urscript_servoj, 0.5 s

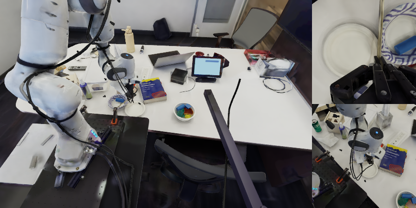R joints -18 35 2 -142 37 173 -17, 391 -134 84, -2 11 -99, 60 80 8, 7. Camera -322 -387 850, 66 5 -75, 8 -100 0
servoj([-0.3153, 0.6122, 0.0362, -2.4699, 0.6406, 3.0253, -0.2959])
rq_move(235)

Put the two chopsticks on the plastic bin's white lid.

servoj([-0.1440, 0.5775, -0.0405, -2.4428, 0.5909, 2.9655, -0.1662])
rq_move(255)
